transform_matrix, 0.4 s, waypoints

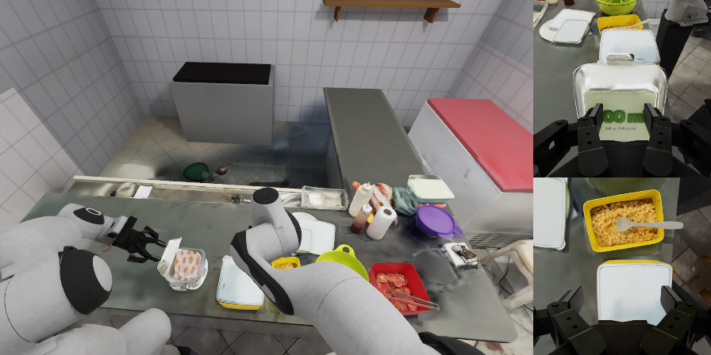R 328 -42 270, 0 -1 -100, -100 0 0, 85. L 329 367 230, -3 -76 -65, -100 4 1, 46. Camera -60 -70 1072, 69 5 -72, 7 -100 0
right matrix: 0.002 -1.000 -0.001 0.328 -1.000 -0.002 -0.005 -0.042 0.005 0.001 -1.000 0.270; gripper: 0.085
left matrix: -0.014 -0.999 -0.034 0.329 -0.649 0.035 -0.760 0.367 0.760 0.011 -0.649 0.230; gripper: 0.046

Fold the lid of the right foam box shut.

right matrix: 0.001 -1.000 -0.001 0.328 -1.000 -0.001 -0.004 -0.042 0.004 0.001 -1.000 0.270
left matrix: -0.012 -1.000 -0.008 0.327 -0.900 0.014 -0.435 0.316 0.435 0.002 -0.900 0.222
